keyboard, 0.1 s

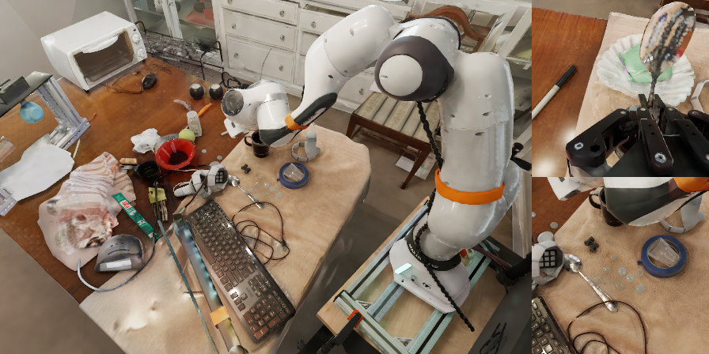R 0 775 820, 25 79 56, 92 -1 -40, 9. Camera 888, 0 80 61, 100 0 0

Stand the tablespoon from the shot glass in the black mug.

> x8
